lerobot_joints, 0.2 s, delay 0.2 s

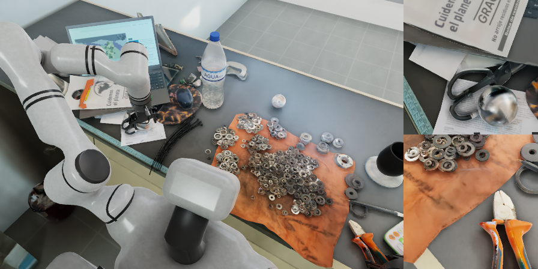R joints -12 65 -53 -100 -85 -103 134, 237 -397 16, 31 30 -90, 71 -71 1, 45. L joints -67 -27 134 118 80 86 -291, 292 345 68, 20 27 -94, 82 -58 0, 62. Camera -98 -88 711, 54 30 -79, 48 -88 -1
{"right_j1.pos": -12.2, "right_j2.pos": 64.9, "right_j3.pos": -53.1, "right_j4.pos": -99.5, "right_j5.pos": -85.0, "right_j6.pos": -102.6, "right_j7.pos": 133.6, "right_grip.pos": 73, "left_j1.pos": -66.7, "left_j2.pos": -27.3, "left_j3.pos": 134.3, "left_j4.pos": 117.6, "left_j5.pos": 80.4, "left_j6.pos": 86.3, "left_j7.pos": -291.1, "left_grip.pos": 99}

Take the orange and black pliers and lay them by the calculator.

{"right_j1.pos": -12.0, "right_j2.pos": 64.8, "right_j3.pos": -53.6, "right_j4.pos": -99.6, "right_j5.pos": -85.0, "right_j6.pos": -102.7, "right_j7.pos": 133.8, "right_grip.pos": 100, "left_j1.pos": -64.0, "left_j2.pos": -27.4, "left_j3.pos": 132.0, "left_j4.pos": 117.8, "left_j5.pos": 81.4, "left_j6.pos": 86.8, "left_j7.pos": -290.9, "left_grip.pos": 100}
